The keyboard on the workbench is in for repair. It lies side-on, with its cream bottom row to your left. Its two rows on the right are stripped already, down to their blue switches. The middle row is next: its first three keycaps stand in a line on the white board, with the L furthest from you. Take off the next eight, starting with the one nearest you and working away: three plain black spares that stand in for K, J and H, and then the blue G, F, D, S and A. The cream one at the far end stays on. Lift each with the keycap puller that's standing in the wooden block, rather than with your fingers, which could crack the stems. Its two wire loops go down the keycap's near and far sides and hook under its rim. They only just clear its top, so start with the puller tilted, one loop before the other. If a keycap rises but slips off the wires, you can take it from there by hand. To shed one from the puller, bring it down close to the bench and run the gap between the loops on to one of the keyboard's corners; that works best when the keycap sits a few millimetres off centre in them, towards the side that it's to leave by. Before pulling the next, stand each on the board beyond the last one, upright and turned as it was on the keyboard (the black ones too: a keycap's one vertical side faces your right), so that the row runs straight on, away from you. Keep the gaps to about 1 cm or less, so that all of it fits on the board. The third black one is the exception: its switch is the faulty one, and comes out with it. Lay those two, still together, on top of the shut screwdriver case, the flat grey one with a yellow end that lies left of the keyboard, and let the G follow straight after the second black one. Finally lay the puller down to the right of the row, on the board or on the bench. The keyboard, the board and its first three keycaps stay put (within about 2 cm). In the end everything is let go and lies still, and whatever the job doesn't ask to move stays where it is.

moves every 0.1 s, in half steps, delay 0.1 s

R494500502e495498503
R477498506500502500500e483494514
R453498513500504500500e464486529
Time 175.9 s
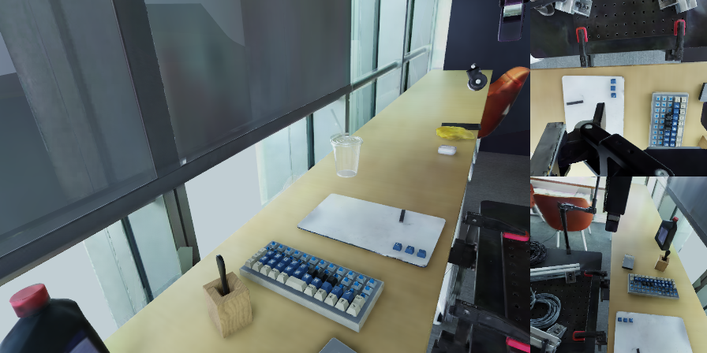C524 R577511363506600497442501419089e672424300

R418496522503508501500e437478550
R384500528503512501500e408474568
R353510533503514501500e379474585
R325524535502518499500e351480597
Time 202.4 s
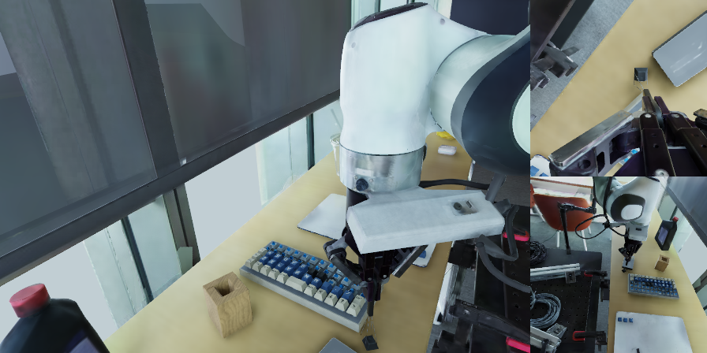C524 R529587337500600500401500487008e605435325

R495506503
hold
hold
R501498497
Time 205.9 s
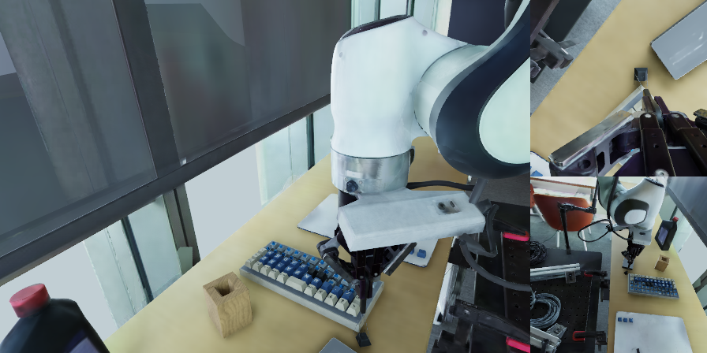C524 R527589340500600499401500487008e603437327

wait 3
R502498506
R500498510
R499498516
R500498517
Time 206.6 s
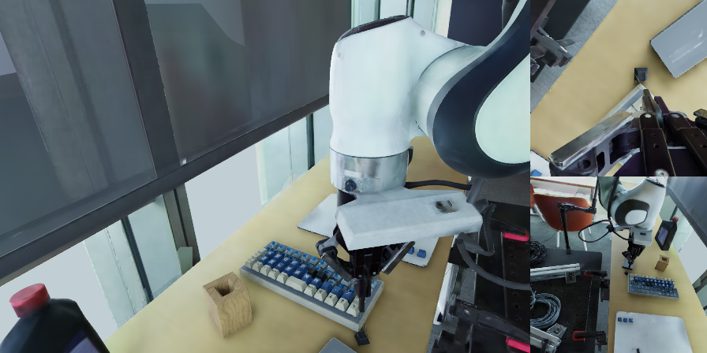C524 R527589341500600499401500487008e602437327

R499500513
R501500509
R501500504
R501500504
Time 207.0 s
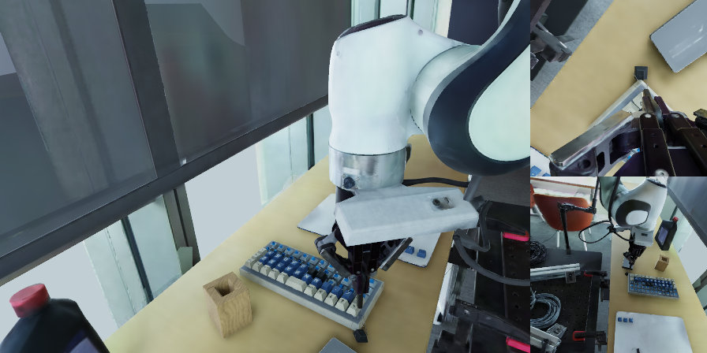C524 R527589342500600500401500487008e602437328

R501500504
R501500504
R501500504
R501500504
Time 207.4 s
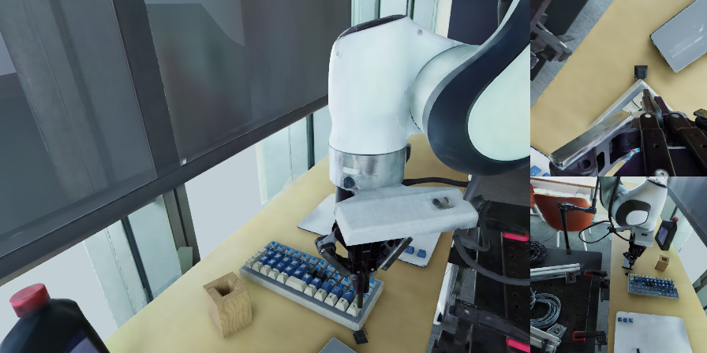C524 R527589343500600500401500487008e602437328

hold
hold
hold
hold
R499484498
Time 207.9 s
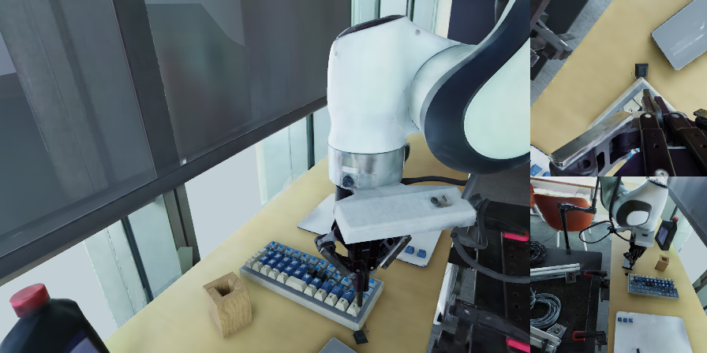C524 R527589343500600499401500487008e602437328

R501468497
R499444498
R499424498
R473418504501490502493
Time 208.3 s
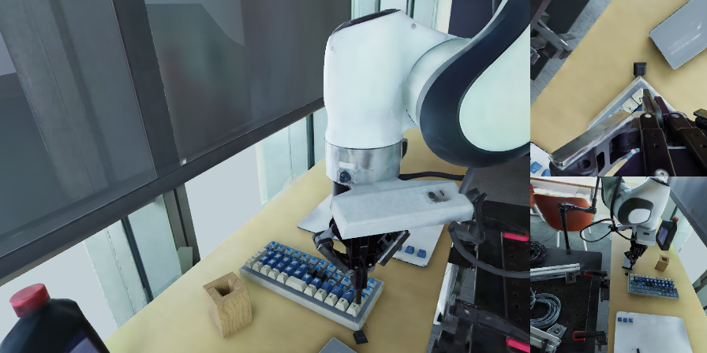C524 R526586343501600499401501487008e603437328

R451422507501482502493
R441436509501478502493
R429452510500476500493
R420464511500474500493
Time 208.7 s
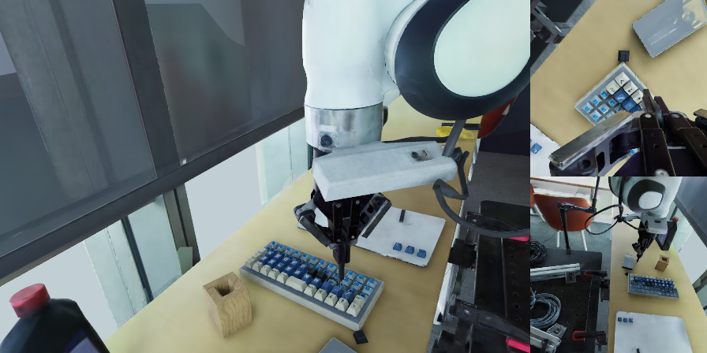C524 R519575345500600500402500479008e607434327

R411474512500472500493
R431488509500478500493
R429492510502478499493
R424492513501474497493
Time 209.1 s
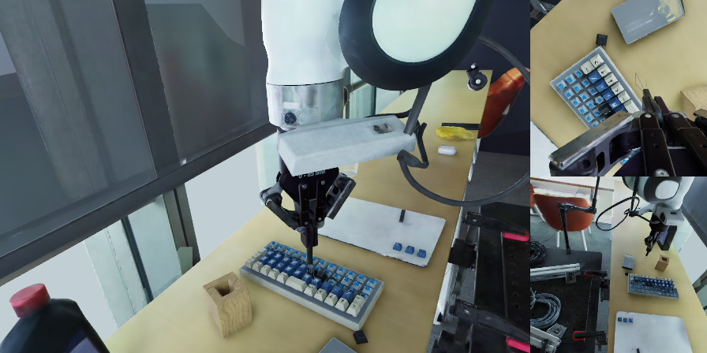C524 R507570347499600499406499466008e603437329

R411484515502472499493
R429488512502478499493
R424492516503480498493
R419494516503478498493
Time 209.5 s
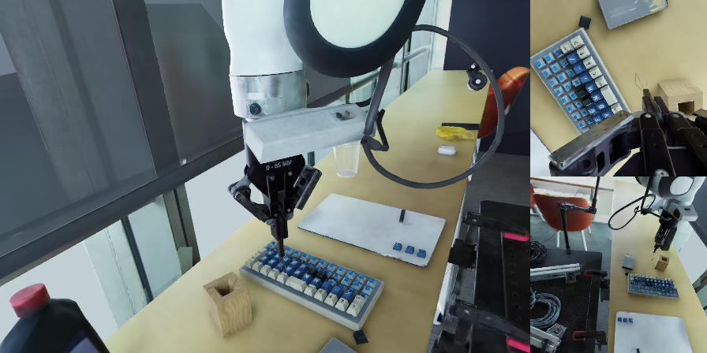C524 R498567349499600498410499456008e599441330

R412494517504478499493
R412502517504482499493
R421510513504488499493
R432516510503494498493
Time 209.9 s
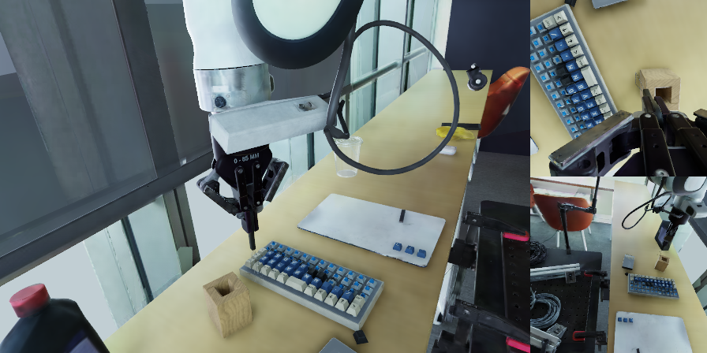C524 R487565351499600498414499448008e593447332

R442518508
R456514506
R463516503
R471518500504496499493
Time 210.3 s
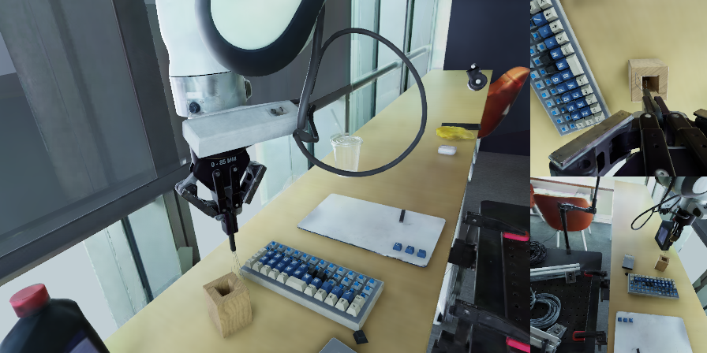C524 R480566353500600497415499447008e588453334

R477518499504496499493
R479520497506496498493
R481520496506498498493
R481520496506498498493
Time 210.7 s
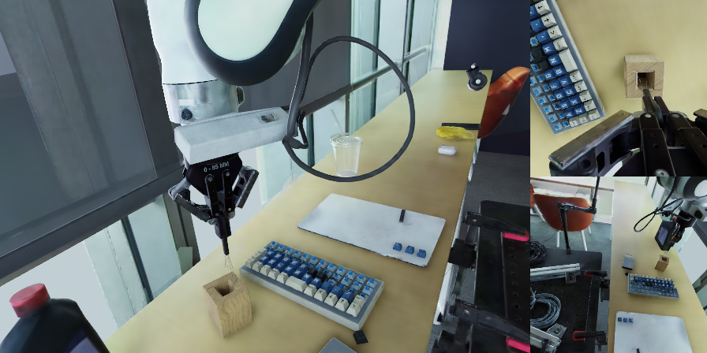C524 R477568354500600497415498447008e586457334

R485514496506498498493
R489510495506498498493
R493506493507498500493
R494504492507498500493
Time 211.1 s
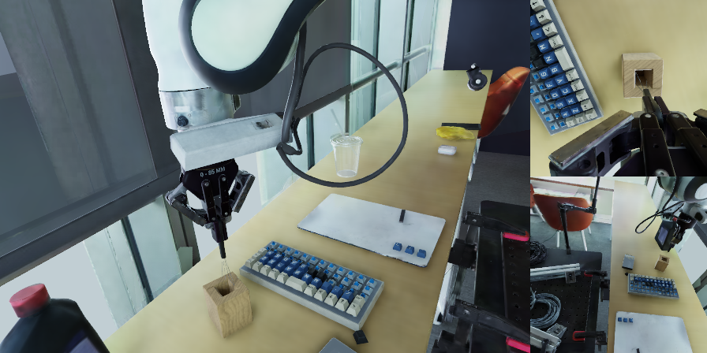C524 R476570354500600497415498447008e585459335

R494502492507498500493
R494502492
R495502496
R498504501
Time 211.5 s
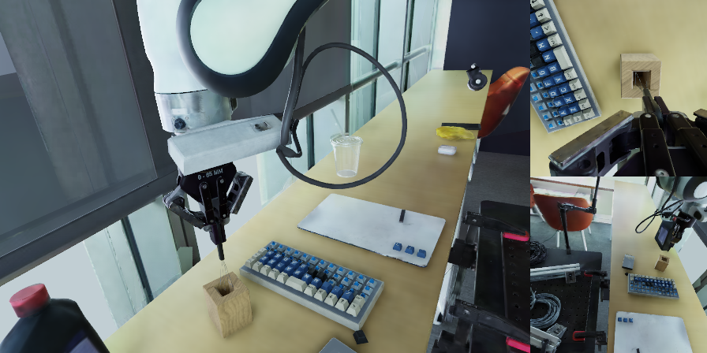C524 R475570353500600499416500445008e584459334

R499502506
R500502507
R499500506
hold
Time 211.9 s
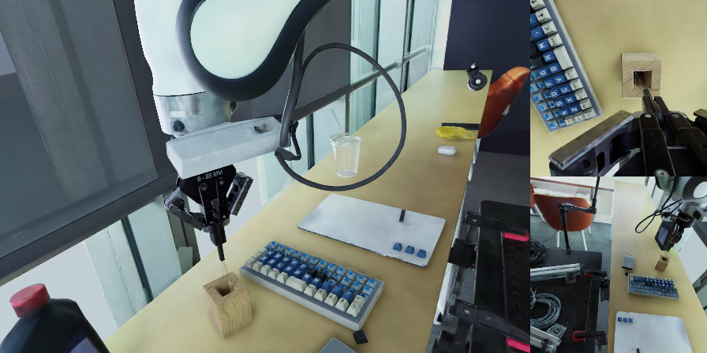C524 R475570353501600500416500446008e584459333

hold
hold
hold
hold
hold
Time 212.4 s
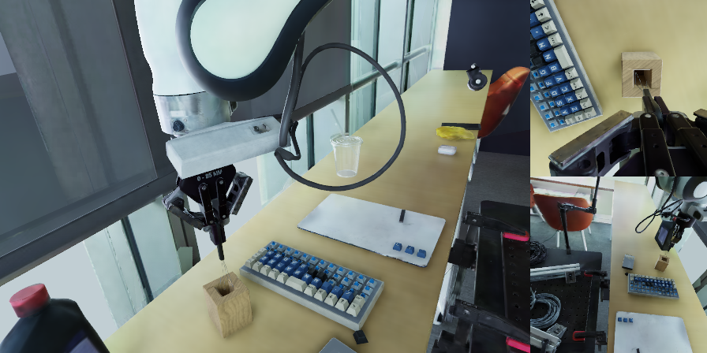C524 R475570353500600500416500446008e584459333

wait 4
R497504499
R493506500
R493510500
R493512500
R494516502
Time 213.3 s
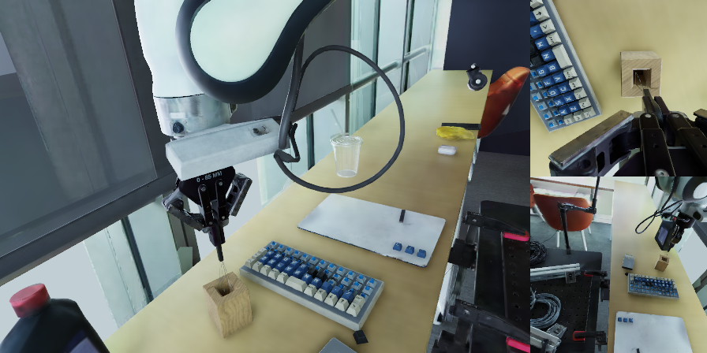C524 R475571353500600500416500446008e584460333

R496518501
R496516501
R496516501
R496516501
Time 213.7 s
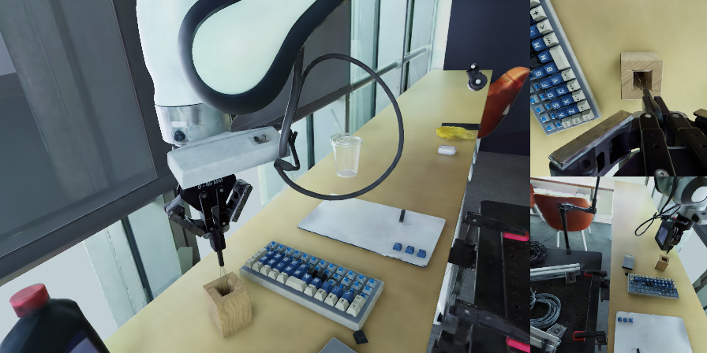C524 R475574353500600500416500446008e583461334

R496516501
R496516501
R496518501
R497516502
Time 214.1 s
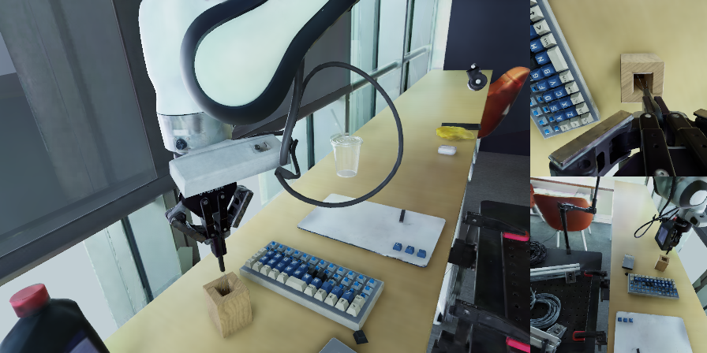C524 R475577353500600500416500446008e582462334

R497516502
R497516502
R497514502
R496516501
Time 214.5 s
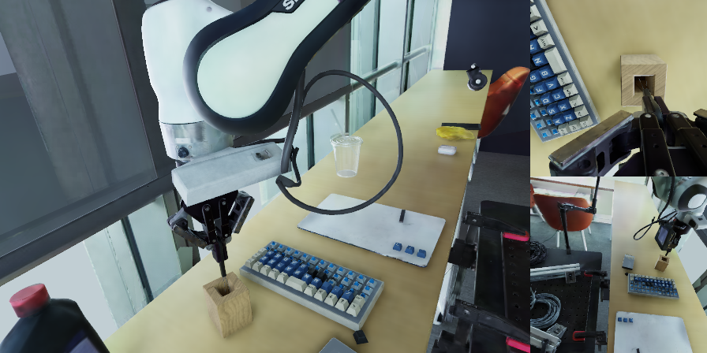C524 R475579353500600500416500446008e582463334

R496518501
R496516501
R497516502
R497518502
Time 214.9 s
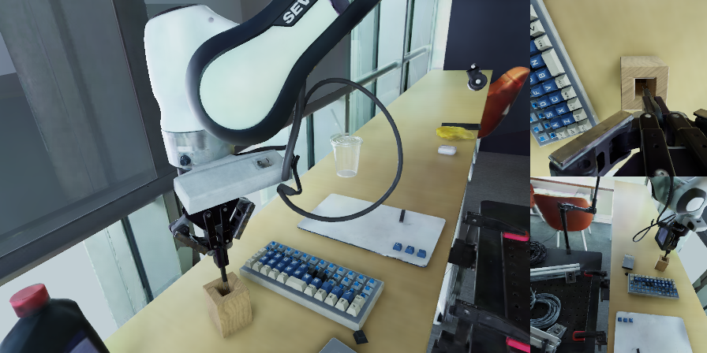C524 R475581353500600500416500446008e581464334

R497516502
R497516502
R497518502
R496516501
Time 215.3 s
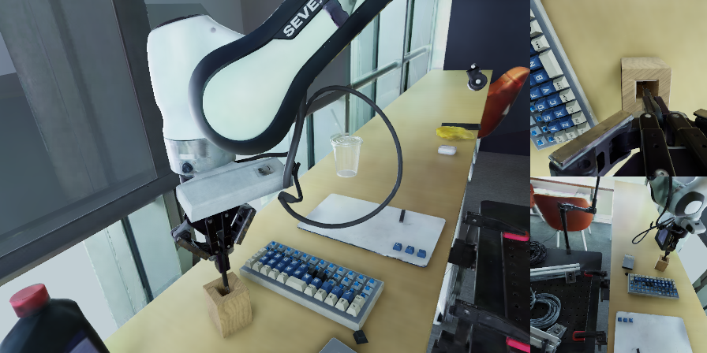C524 R475584353500600500416500446008e581465334

R496516501
R496518501
R497516502
R497512502
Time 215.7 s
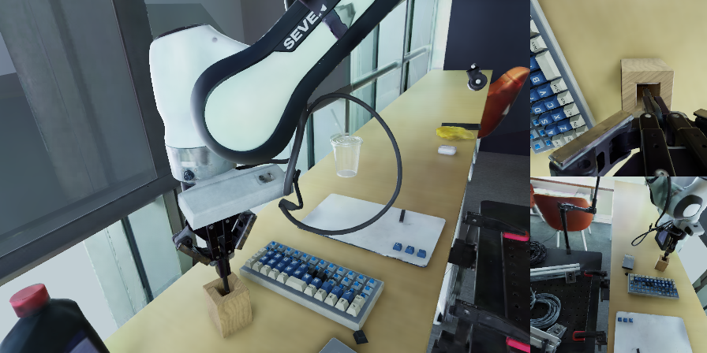C524 R475586353500600500416500446008e580467334

R497506502
R496502501
R496500501
hold
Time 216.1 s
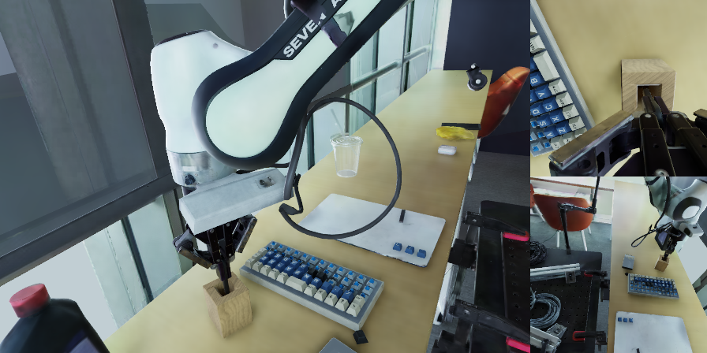C524 R475588353500600500416500446008e580468334

hold
hold
hold
hold
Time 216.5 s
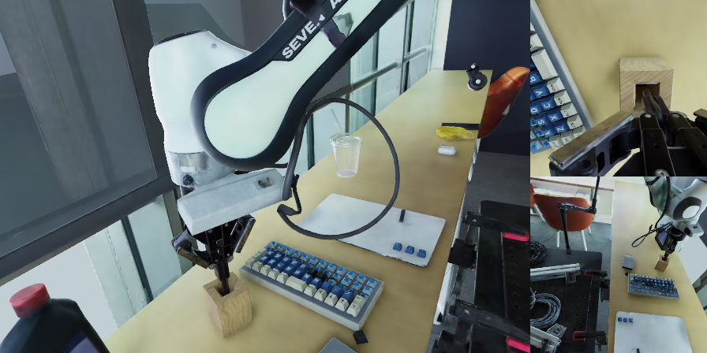C524 R474588353500600500416500446008e580468334

hold
R503498501499500498525
R503498501499500498525
R507484493499500498524
R513472487499500498515
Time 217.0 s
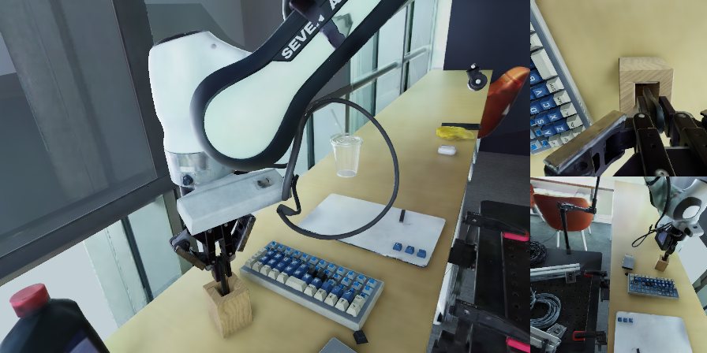C524 R474588353499600500416500446021e580468334

R522446473499500498507
R532420459
R561418451498504497500
R586426446498510497500
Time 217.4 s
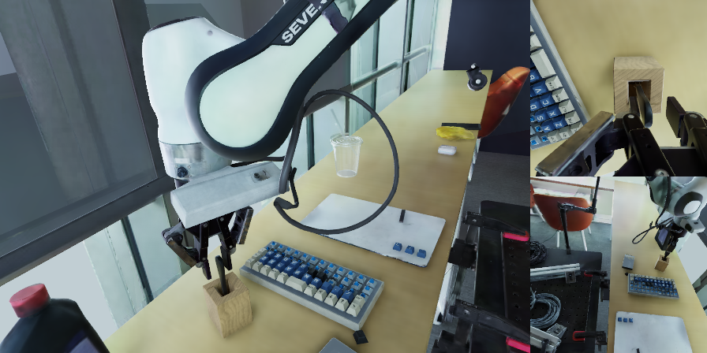C524 R474581350498600501416499446032e581464333

R610464456498516497500
R623498464498520497500
R625522473497522499500
R623534479497524502500
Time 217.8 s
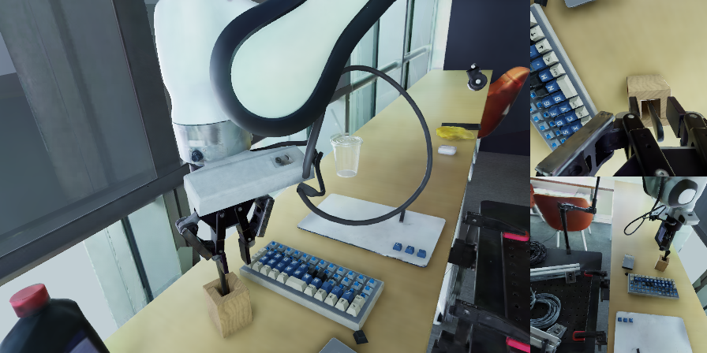C524 R483578346501600501412501452032e586455331

R620536481497526502500
R616532481497526502500
R615528480497526502500
R615524480498526504500
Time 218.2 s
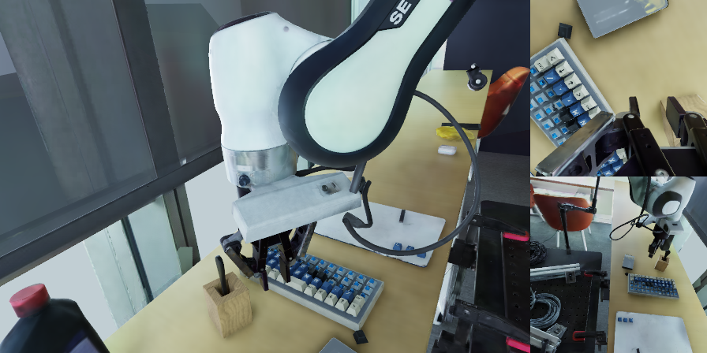C524 R497586345502600501407502463032e590450330

R612524479498526504500
R612524479498526504500
R611524478498526504500
R607522480498526504500
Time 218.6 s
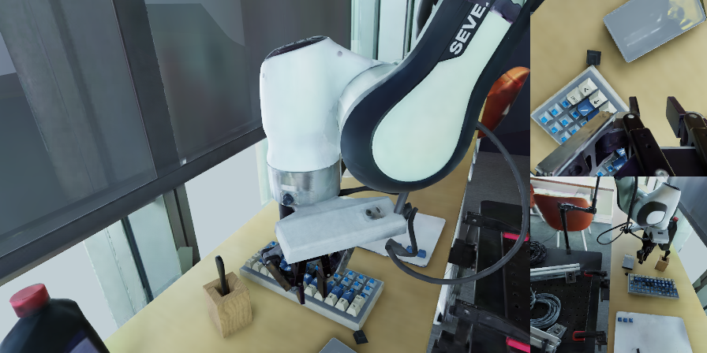C524 R512594343502600501403502476032e593447329

R582510482498520504500
R568512485498516504500
R554514487499512506500
R547518487499512506500
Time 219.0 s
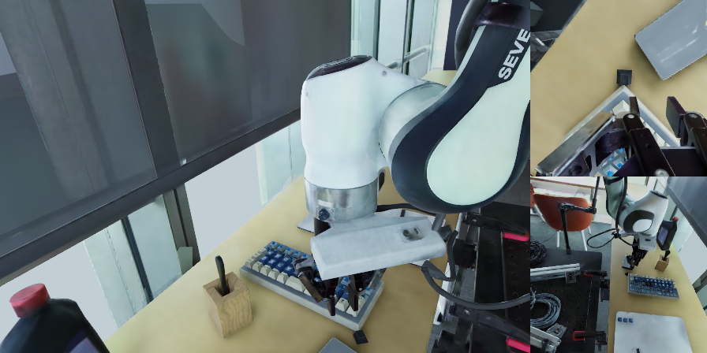C524 R522598342502600500401502484032e594445328

R543520488498510504500
R534514489498508504500
R523516491498506504500
R517516493
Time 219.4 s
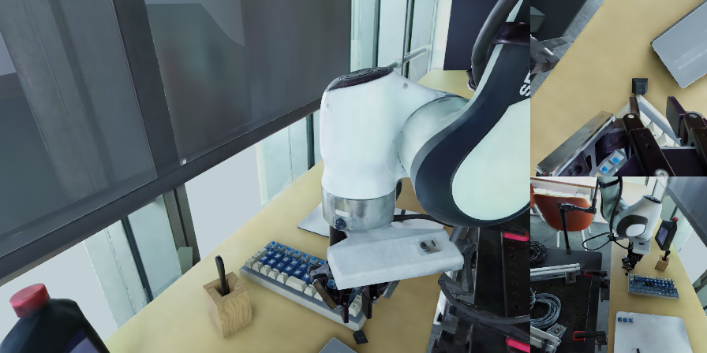C524 R526601341502600500401502487032e593446328

R513518494
R510520493
R510520493
R508520494
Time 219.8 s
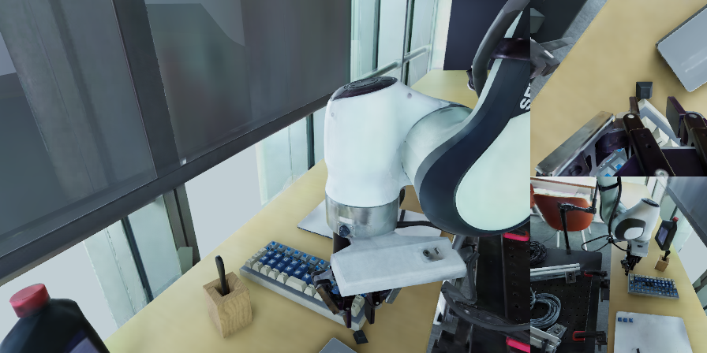C524 R526604341502600500401502487032e592447328

R507514495
R504508495
R502502496
R501500494
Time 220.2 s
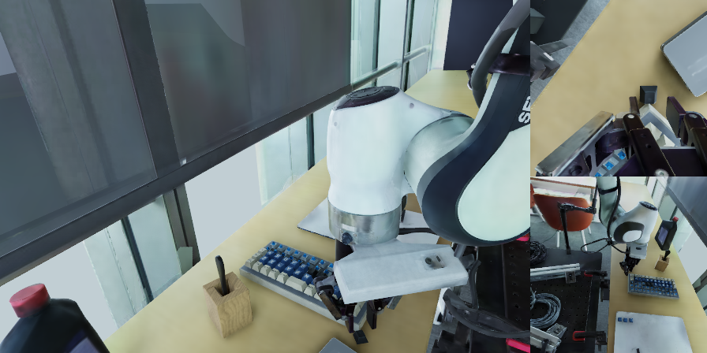C524 R527606341502600500401502488032e591448329

R502498496
R502500496
R504500495
R507500495
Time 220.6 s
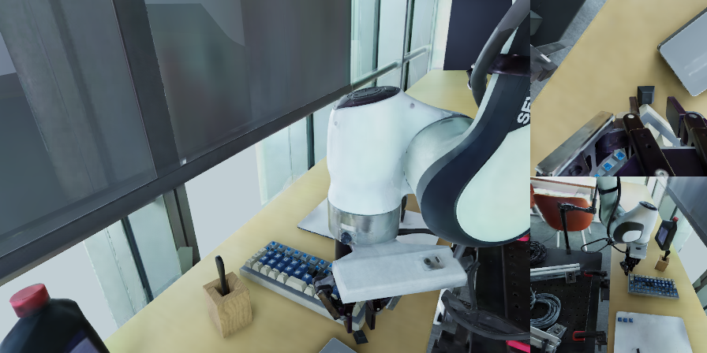C524 R526606340501600500401501489032e591448329

R508500497
R507498500
R506498501
R503496501
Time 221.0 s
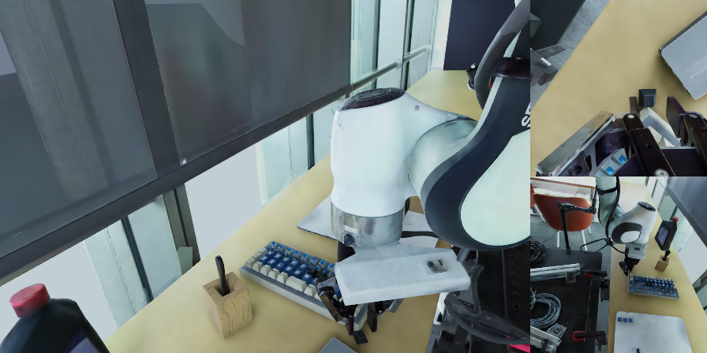C524 R527607340500600500401500490032e591448328

R501496502
R500496500
R500496500
R500496500
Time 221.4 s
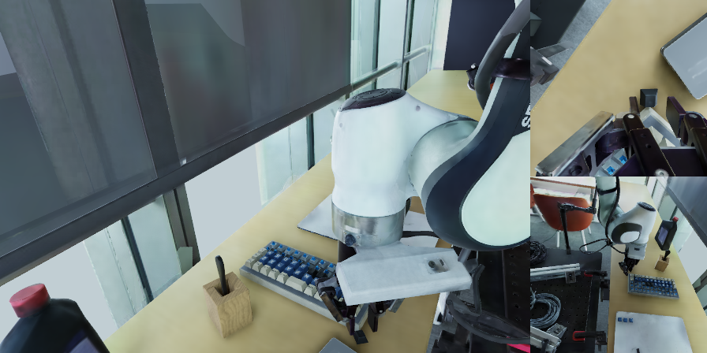C524 R527607340500600500401500489032e591448328

R500496500
R500496500
R500496500
hold
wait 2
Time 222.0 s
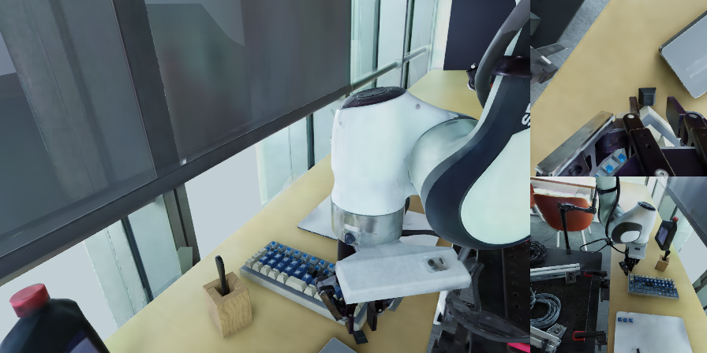C524 R527606340500600500401500489032e591448328

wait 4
R500506500
R500512500
R500514500
R499520498
R497526499
R496530501
R494528499
R491524501
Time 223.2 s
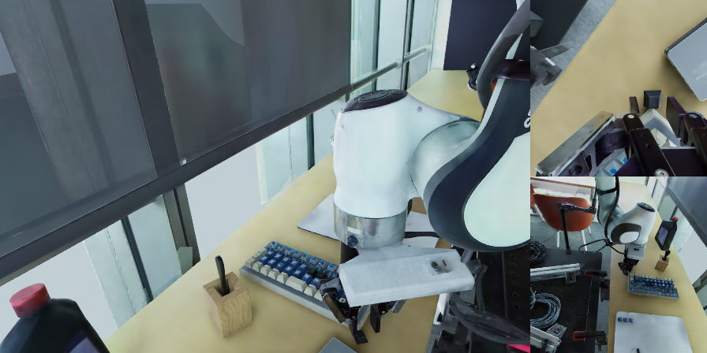C524 R528607340501600499401501489032e591448328

R488520501
R487518502
R487518502
R487518502
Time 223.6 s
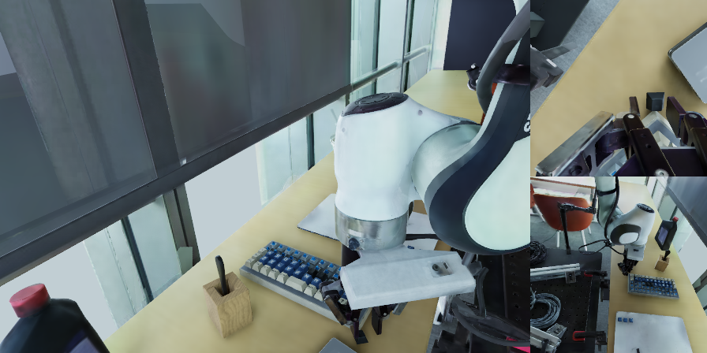C524 R529608340501600499401501489032e590449328

R487516502
R489512502
R491508501
R494502502
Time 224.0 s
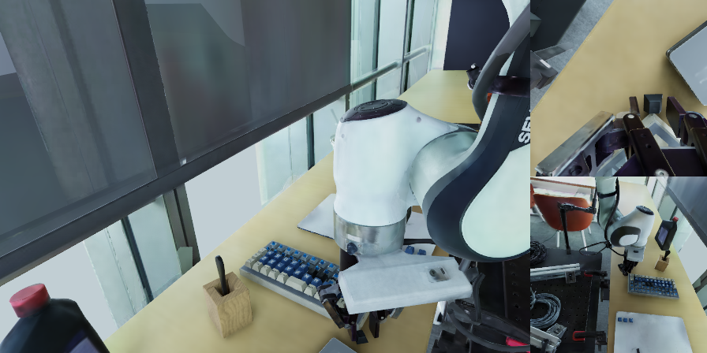C524 R528610340500600499401500489032e589451329

hold
hold
hold
R504498499
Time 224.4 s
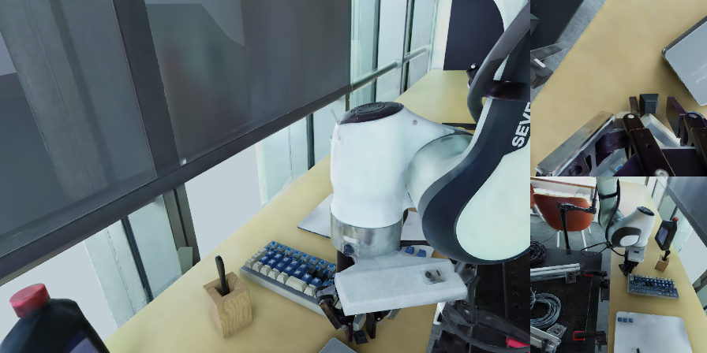C524 R527611340500600499401500489032e589451329

R504498499
R504498499
R504498499
R504498499
R504498499
R504498499
R504498499
R504498499
R504498499
R504498499
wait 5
R500496500500502500468
R500496500500502500468
R500498500500502500470
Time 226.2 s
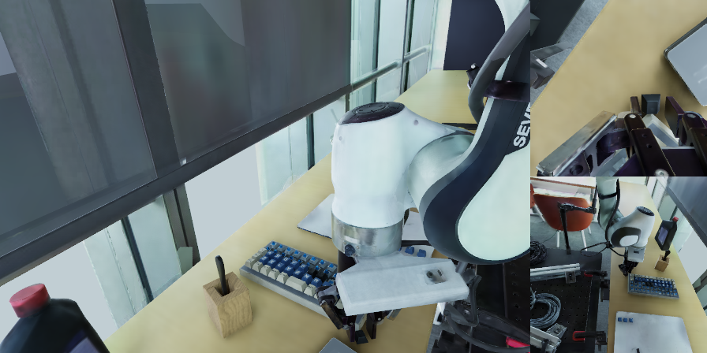C524 R527610340500600500401500489025e589451329

R500498500500502500480
R501500497500500500487
R501500497500500500487
R499500498500500500487
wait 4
R500484500
R499466498
R502440496
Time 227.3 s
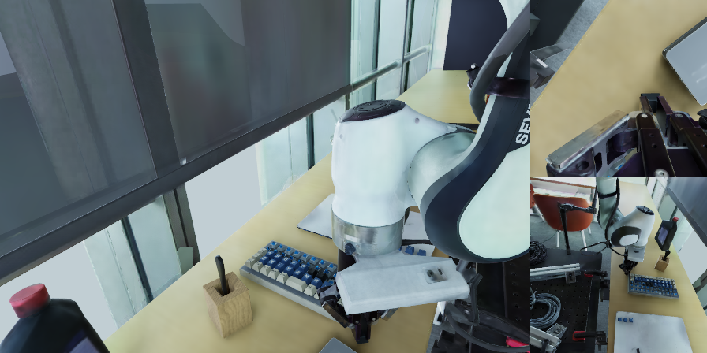C524 R527609340499600500401499489013e590450328

R507420495
R521424520501512497490
R534438547501520497490
R541458559501524497490
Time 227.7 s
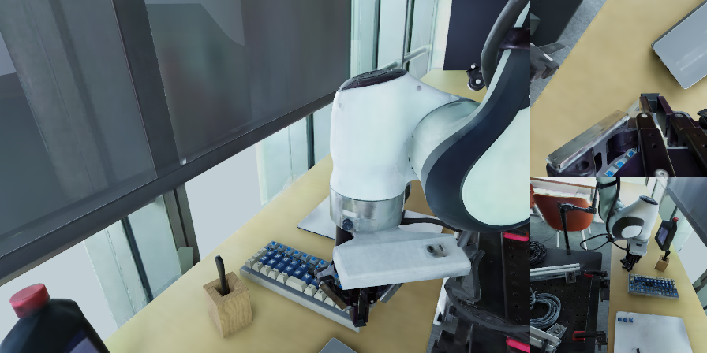C524 R527600341499600500400499492013e594445328

R547480572499526498490
R547494579498528497490
R549502585498532497490
R535502566499524498490
